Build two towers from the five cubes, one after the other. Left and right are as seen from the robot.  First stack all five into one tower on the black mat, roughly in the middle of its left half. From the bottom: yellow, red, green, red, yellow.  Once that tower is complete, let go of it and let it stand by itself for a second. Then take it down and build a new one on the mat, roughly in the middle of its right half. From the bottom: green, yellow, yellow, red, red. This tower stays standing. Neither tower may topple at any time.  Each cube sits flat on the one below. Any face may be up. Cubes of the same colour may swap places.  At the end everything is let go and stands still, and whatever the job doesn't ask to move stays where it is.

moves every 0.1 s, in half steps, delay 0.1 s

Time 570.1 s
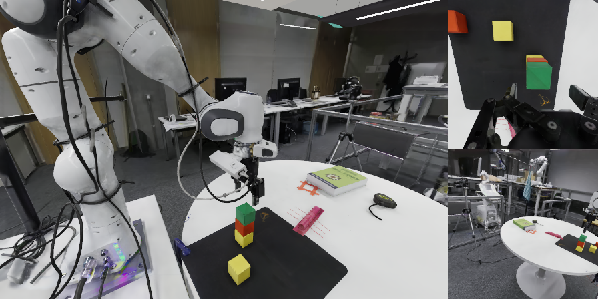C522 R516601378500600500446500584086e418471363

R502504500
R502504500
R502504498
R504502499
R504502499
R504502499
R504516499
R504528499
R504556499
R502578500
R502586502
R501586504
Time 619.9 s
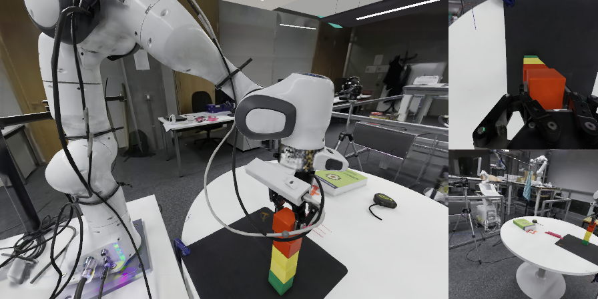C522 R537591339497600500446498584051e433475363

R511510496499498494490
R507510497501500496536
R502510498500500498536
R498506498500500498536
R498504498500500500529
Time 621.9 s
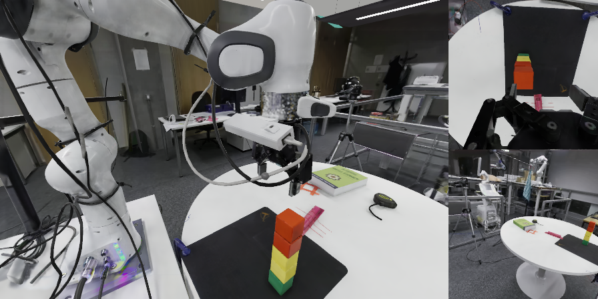C522 R529565341502600503444498583086e411470356

R481492495493506505500
R485490495493504503500
R488490498
R492494499
R494498499
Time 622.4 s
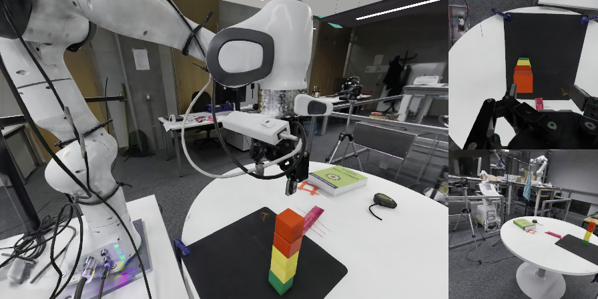C522 R527564340500600500445500584086e410470356

hold
hold
hold
hold
hold
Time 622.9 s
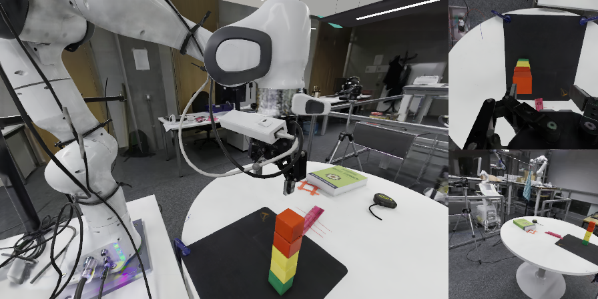C522 R526564340500600500446500584086e410470356

R504500501
R504500501
R504500501
hold
hold
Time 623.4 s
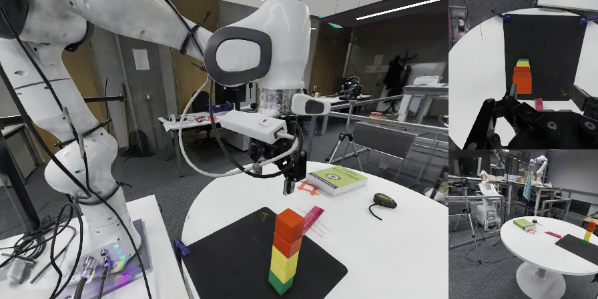C522 R526564340500600500445500584086e410470356

hold
hold
hold
hold
hold
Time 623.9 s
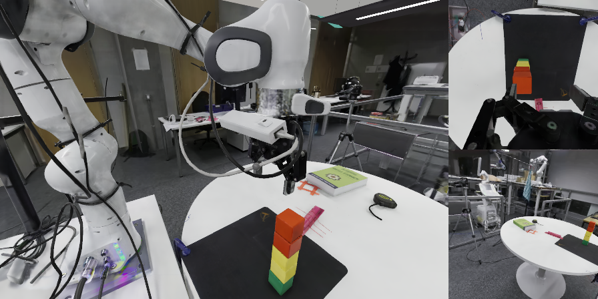C522 R526564340500600500445500584086e410470356

done
